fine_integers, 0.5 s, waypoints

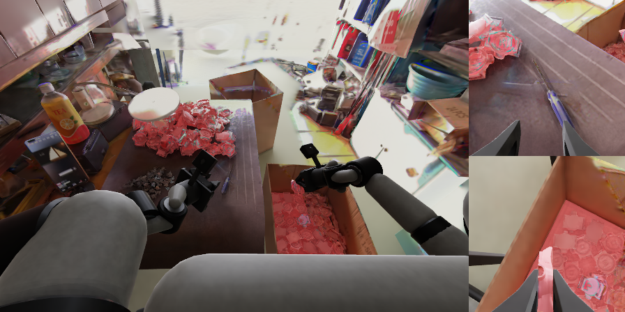R 507 -170 346, 48 36 -80, 44 -89 -13, 10. L 421 117 456, 72 -48 -50, -62 -77 -16, 33. Base. Camera 62 57 928, 69 0 -72, 1 -100 1
50700,-16970,34616,-26953,-5654,-8329,1044,42058,11726,45605,23761,-9622,14533,3292,0,0,0

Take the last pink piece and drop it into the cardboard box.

51104,-19410,29639,-27919,-5351,-8880,0,42295,11301,45067,25303,-8499,13291,3438,-1,0,-3
